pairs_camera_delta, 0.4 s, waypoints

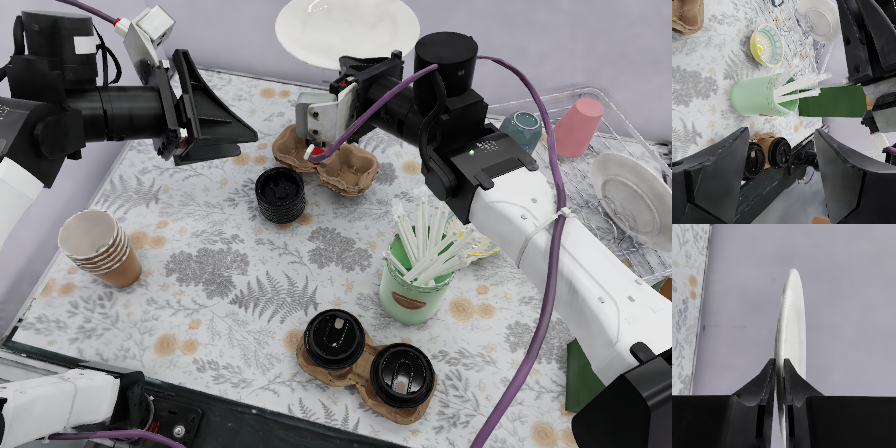R 9 -204 591, -73 -49 48, 2 -72 -70, 5. L -119 -105 552, 81 -17 56, 53 -17 -83, 55. Camera 750, 0 -52 -85

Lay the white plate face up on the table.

R: position x=+0 y=+0 z=+0 rotation rx=-0.1 ry=+0.1 rz=+0.0 grip=-5 | L: position x=+3 y=-77 z=+18 rotation rx=-10.6 ry=+5.1 rz=-16.9 grip=-8
